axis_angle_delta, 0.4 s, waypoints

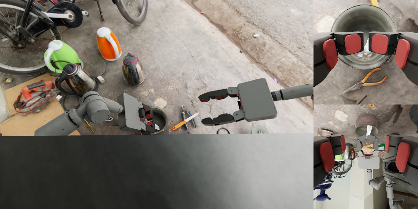R 426 -246 254, 1 85 -53, -100 2 1, 106. L 422 18 80, 7 -50 -86, -99 -11 -2, 1. Base. Camera 139 1 967, 41 -1 -91, -1 -100 0

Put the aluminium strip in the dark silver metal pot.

right position: 0.0 0.0 0.0
left position: 0.6 0.0 0.2; rotation: -0.06 -0.97 0.22 0.6; gripper: 0.0
base: 0.0 0.0 0.0
